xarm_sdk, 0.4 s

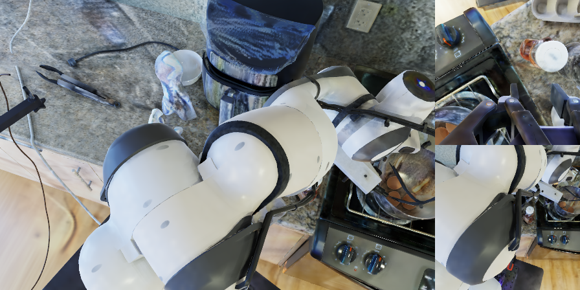R 464 -176 172, -10 6 -99, 25 97 4, 41. Camera 9 -141 1040, 35 25 -90, 59 -81 0
arm.set_servo_cartesian([463.7, -176.4, 172.1, 178.0, -6.8, 165.5])
arm.set_gripper_position(397)

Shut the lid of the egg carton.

arm.set_servo_cartesian([356.6, -53.7, 171.8, 179.7, -8.7, 164.2])
arm.set_gripper_position(395)
